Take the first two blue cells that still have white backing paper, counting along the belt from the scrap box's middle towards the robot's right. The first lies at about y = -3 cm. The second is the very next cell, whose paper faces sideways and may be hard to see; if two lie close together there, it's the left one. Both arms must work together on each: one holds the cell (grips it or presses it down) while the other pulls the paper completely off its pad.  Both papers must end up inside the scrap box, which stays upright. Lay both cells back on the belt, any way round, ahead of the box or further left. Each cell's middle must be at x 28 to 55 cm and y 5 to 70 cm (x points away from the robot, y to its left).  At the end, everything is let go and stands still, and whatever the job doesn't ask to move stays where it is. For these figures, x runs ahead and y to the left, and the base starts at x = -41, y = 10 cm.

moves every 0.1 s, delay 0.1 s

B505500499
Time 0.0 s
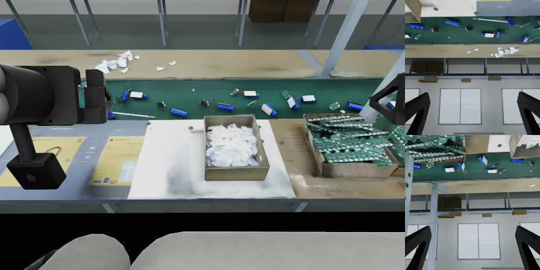C546 R586552314501562578400497504089e619566221 L458551313499562579400500498089e421565221

B510500500
B515500500
B518500500
B519500500
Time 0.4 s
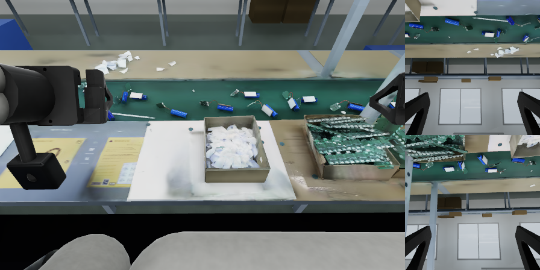C546 R580549322501562578400497503089e615563228 L453548321498562579400500498089e416562228

B519500500
B519500500
B519500500
B519500500
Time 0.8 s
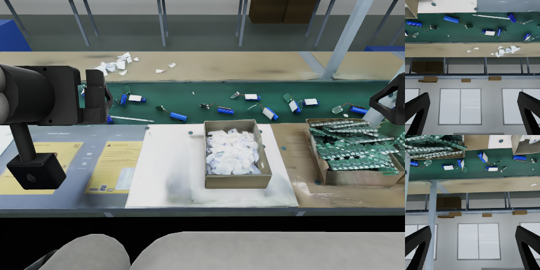C545 R581549318501562578400497504089e615564225 L453549318499562579400500498089e416563225

B519500500
B519500500
B519500500
B519500500
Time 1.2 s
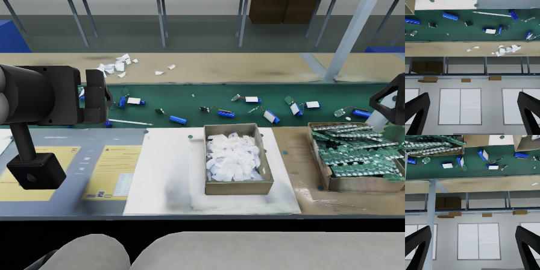C546 R581548317501562578400497504089e614563224 L453548317499562579400500499089e416562225

B519500500
B519500500
B519500500
B519500500
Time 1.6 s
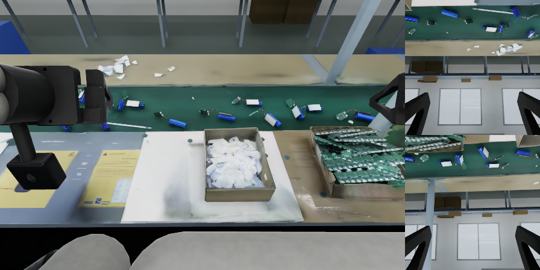C546 R580550319501562578400497504089e614565226 L453550319499562579400500498089e416564226

B519500500
B519500500
B519500500
B520500500
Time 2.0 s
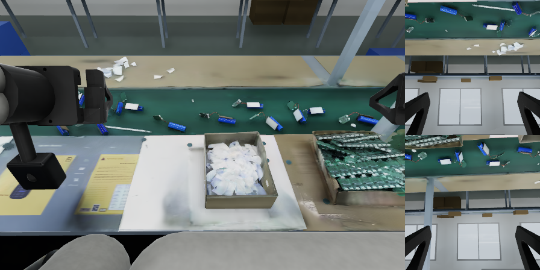C546 R577549318501562578400497504089e611563225 L449548317499562579400500498089e413562225

B520500500
B520500500
B519500500
B519500500
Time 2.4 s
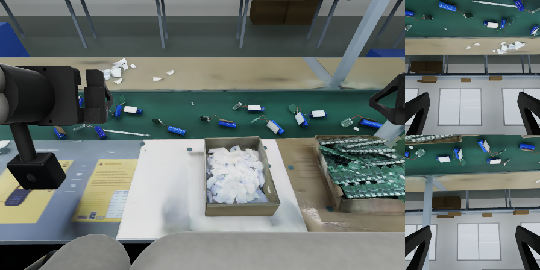C546 R578549316501562578400497504089e612564223 L450549316499562579400500498089e413563223

B519500500
B519500500
B519500500
B519500500
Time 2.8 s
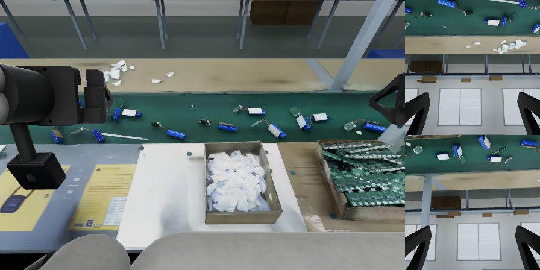C545 R580551315501562578400497504089e614566221 L453551314499562579400500499089e416565222

B519500500
B519500500
B519500500
B519500500
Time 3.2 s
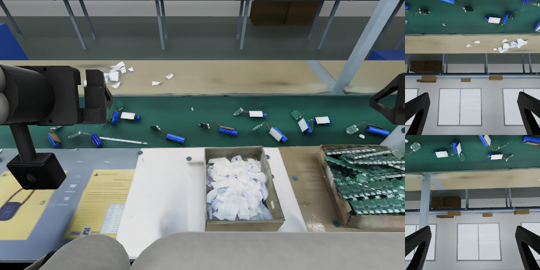C545 R582545320500562578400497502089e618560227 L455544318497562579400500497089e419558225

B519500500
B519500500
B519500500
B519500500
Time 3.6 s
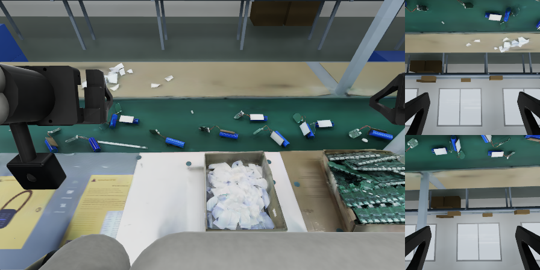C545 R581547317502562578400497505089e613562223 L453547318500562579400500500089e415561226

B519500500
B519500500
B520500500
B520500500
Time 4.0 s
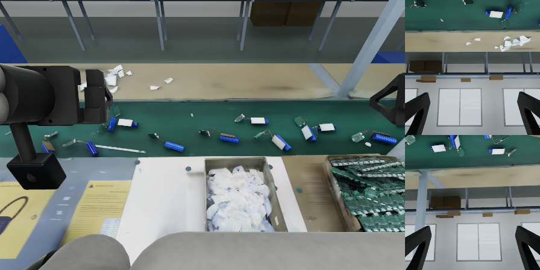C545 R580549319501562578400497504089e614564226 L452548318499562579400500498089e415563226

B520500500
B519500500
B519500500
B519500500
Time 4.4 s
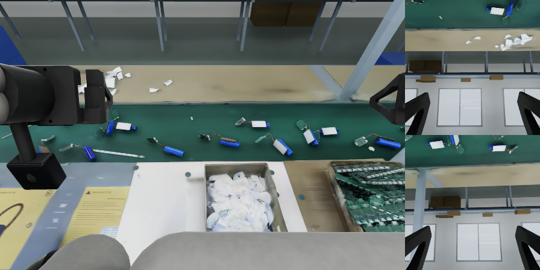C546 R584552316501562578400497504089e618567223 L456552316499562579400500499089e419566224

B514500500
B509500500
hold
hold
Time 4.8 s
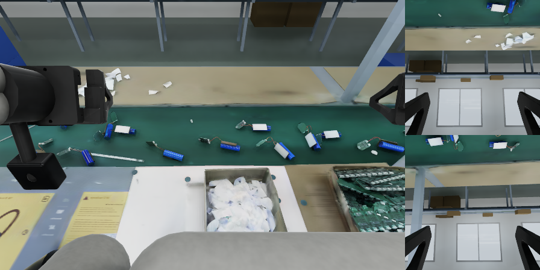C545 R579550315501562578400497504089e613565221 L451549315499562579400500499089e414563222

hold
hold
R510509503502499508460 L495502501499501496460
R519518506504498515460 L490505501498503492460
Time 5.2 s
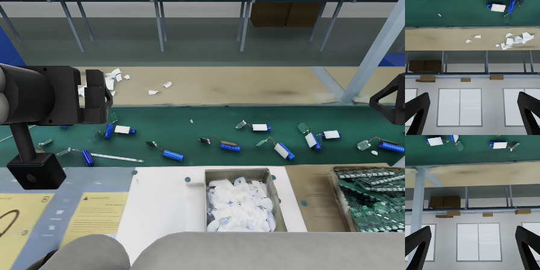C545 R579550314501562578400497504089e613565221 L451549315499562579400500499089e414563222

R526522508504499519475 L485506502499503490461
R523518509505499519495 L485505502500502489482e505520504
R521517512504499519500e483534509 L487508503500502489500e506522505
R521517513503499520500 L487506504501502488500
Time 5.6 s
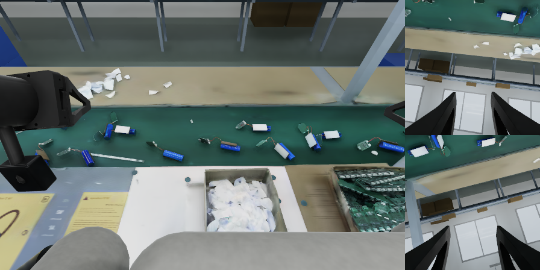C545 R588560319482557580405470500048e606579219 L447554316512564576401515504035e415569222

R520516516502500520500 L489509505501502487500
R518516518501501520500 L488512506500501486500
R514517520500501519500 L490514507501501485500
R514516523499501519500 L491515508501501485500
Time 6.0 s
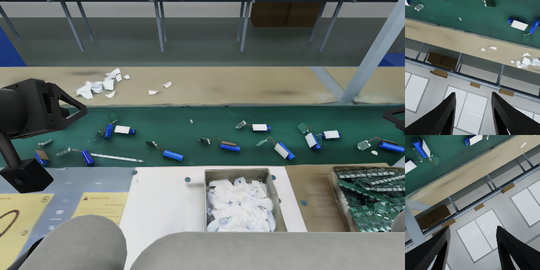C545 R595568325467549581417445499049e602587224 L443559318526561575406532506036e418576223

R511515527497502519500e510493506 L493518510501500484500
R508514530495503518500e514488506 L494519511501499483500
R501517531491503516500 L497521513501499482500
R499517532490503516500 L499520514500498482500e513517500
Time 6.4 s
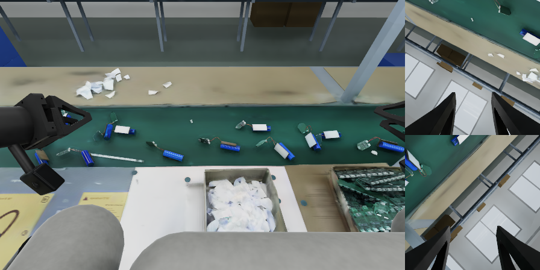C545 R599575336457543579435424505049e604587228 L442567323539554575415553506036e423585225

R500506521495502509500 L500512510500498488500e506507496
R497506521494503507500 L501513511499497489500
R493509528491505510500 L505519515498498486500
R493510523491503507500 L504516512498498488500
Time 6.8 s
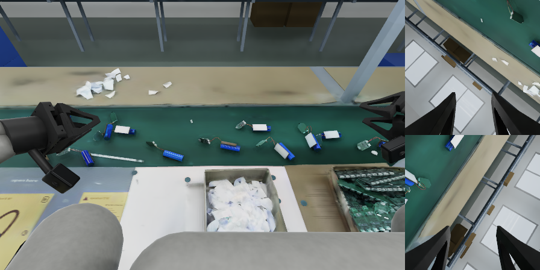C545 R597580346453544577449416517049e608583232 L443574327547547574426567504036e427589225

R493506522491503505500 L505511513498497488500
R490507528489505507500 L508514518497496486500
R489508523491504506500 L508515515496498489500
R490505523491505504500 L508511516496497490500e498501503
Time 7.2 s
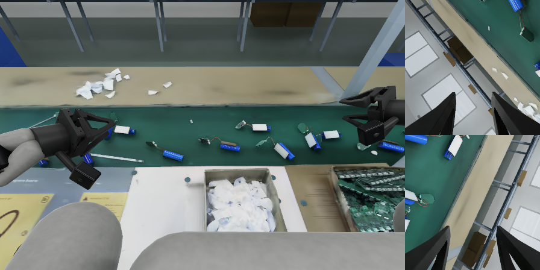C545 R593585356452549572459414531049e613579239 L447581333553542573439579499036e429593226

R486509527488507505500 L512512520494496488500
R486507521490504503500 L513513515494499491500
R485503520490504502500 L513509516492499492500
R481506523487507502500 L517509522490498491500
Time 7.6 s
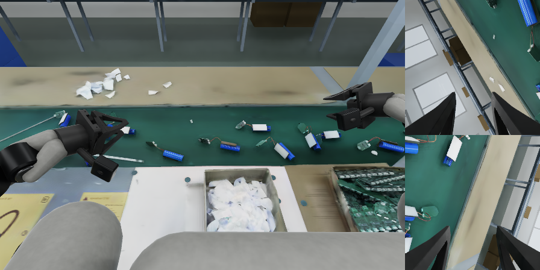C545 R588590365454557568468418547049e615574246 L452586339557539572452587491036e429594228

R484505518490505501500 L516509517491499493500
R484501517491505500500 L515505517491499494500
R481507520488507500500 L520505522487498492500e493496520
R484505515491505500500 L518505517490499494500
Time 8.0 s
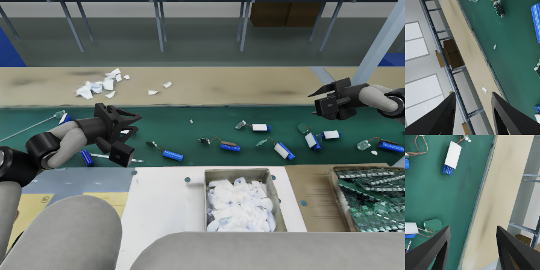C545 R581595372458568561474427564049e616569254 L460589347561542567463590477036e426592233

R486501515492506499500 L516500517490500495500
R485509517488509498500 L521500521486500494500
R483507511492506500500 L518500516489501496500
R485503512493506499500 L515495516490500497500
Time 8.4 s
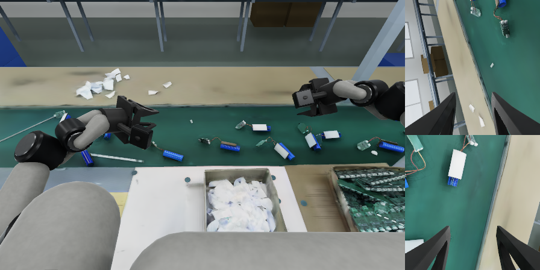C545 R573599377463577553480438576049e613569263 L469590353565547559471588462036e423590242

R485509512490509497500 L521499520484500495500
R483505509493505499500 L517498514489501497500
R485504507494505499500 L513491516491501498500
R488511508490508497500 L520494519485502496500
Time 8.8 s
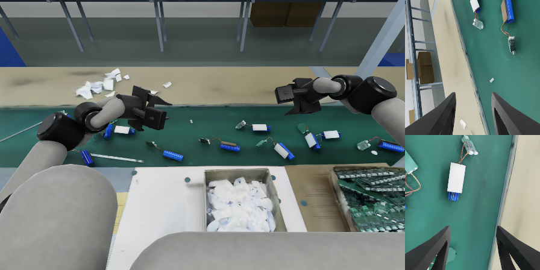C545 R567603381470583546486448584049e608571271 L477589359569552550475582448036e421586252

R479514506489509497500 L528491521481503495500
R477513506490508497500 L525483523483502495500
R482512505491508496500 L526482522483503495500
R483512504491509496500 L527484520483504494500
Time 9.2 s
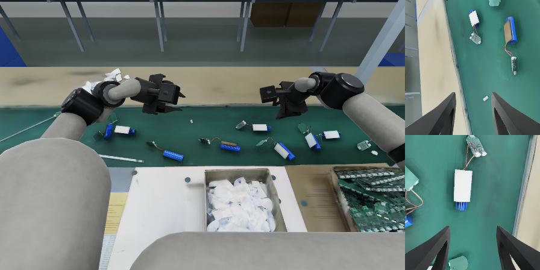C545 R561610382480591536494463593049e602571278 L487588367574559532477567429036e422580266

R488506502495505498500 L516487513490502496500
R489505502496504498500 L514487511492502497500
R492508500495505497500 L516492510489503497500
R490509499494505497500 L518490512489502496500
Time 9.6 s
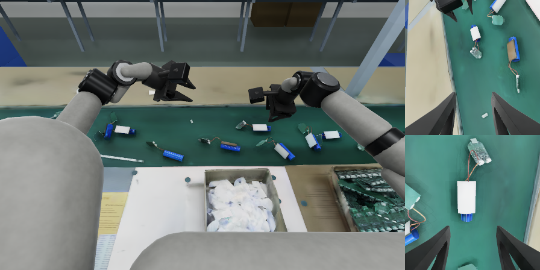C545 R557614383487595529501471596049e597571284 L494584372578560519477555420036e427577277

R491504500497502499500e495491509 L512490507494501498500
R496502502498503499500e497488508 L509493505494501498500
R497501502498503499500 L508495505493502498500
R498503501498503498500 L509495505494502498500
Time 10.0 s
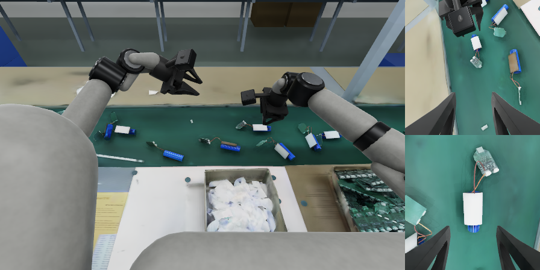C545 R553617382489596524503476597049e594569287 L498581375580559513478549416036e430575283

R495504499498502499500 L509494504495501498500e502488510
R495503499498502499500 L508495503495501498500e501487509
R498502500498502499500e497491506 L505496505496500499500
R497502500498502499500e497490507 L503496506496500499500
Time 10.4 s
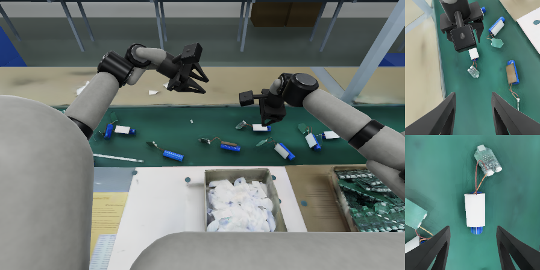C545 R553619382492597521507479598049e593568289 L503580376581558505476542412036e433571287

R497501501499502499500 L505496504496501499500
R499500502 L505497502497501499500
R498500501 L503499500e499494502
Le497494500
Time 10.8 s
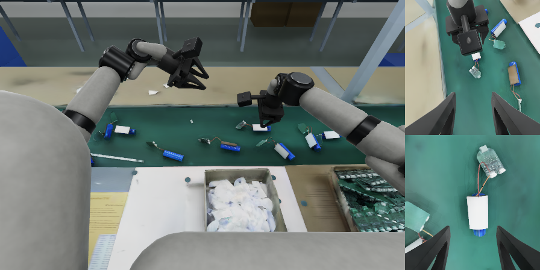C545 R552620382494598520508481598049e592566290 L503578377582557503476539411036e434569290

hold
L496500502
L497500502
L498500502
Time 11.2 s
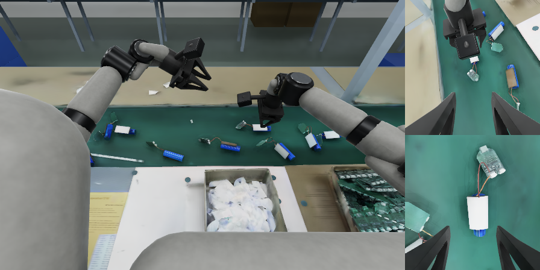C545 R552620382494598519508481598049e592566291 L504579377582557502475538411036e434568290

hold
hold
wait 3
R500510504501498500500
R500517508501496499500
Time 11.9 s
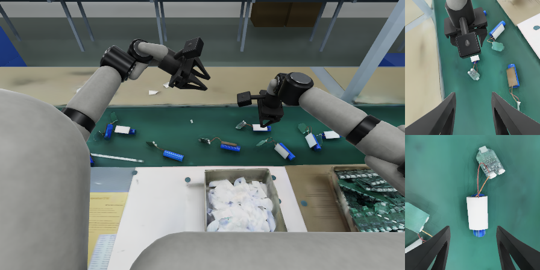C545 R552620382494598520508480598049e592567291 L504579377582557502476538411036e433568290

R500519508501495499500
R499515504500497500500
R499512503
R500510503500498500500
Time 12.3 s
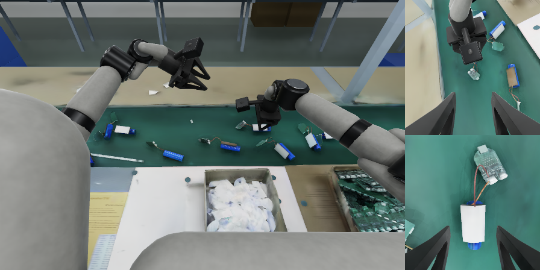C545 R552626385494598521504480598049e589568291 L504579377582557502476538411036e433568290

R499509503
R500508502
R500506502
R499506501
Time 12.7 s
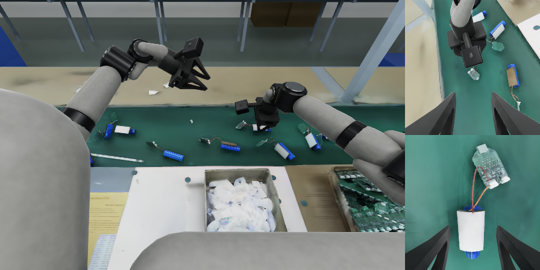C545 R552629386494598520502480598049e588569292 L504579377582557502476538411036e433568290

R499507501
R499508501
R500506501501499500494
R500502500501499500494
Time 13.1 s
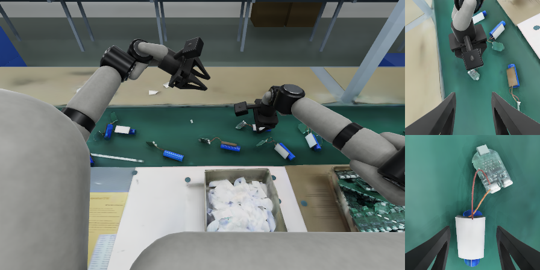C545 R552631386494598521502479598048e587570292 L504579377582557502476538411036e433568290

R501500500500499500488
R501500500500500500488
R501500500500500500488
R501500500500500500488
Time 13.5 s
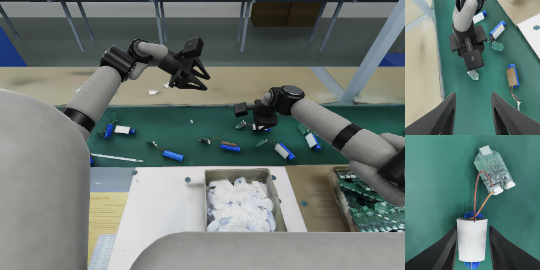C545 R552632386494598521502479598031e587570292 L504579377582557502476538411036e433568290

R501501499500500500489
R501501499500500500490
R500501499500500500494
R499500500500500500494
